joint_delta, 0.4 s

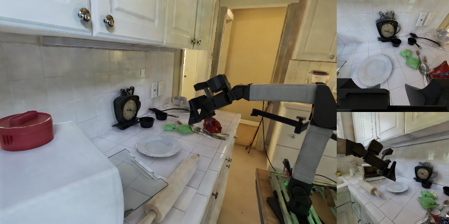R joints -34 88 81 -26 8 3, 354 -263 156, 61 -58 -55, -68 -74 3, 74. Camera 492 520 450, -1 -95 -31, -100 0 6

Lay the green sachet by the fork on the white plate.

R455583502558553538500
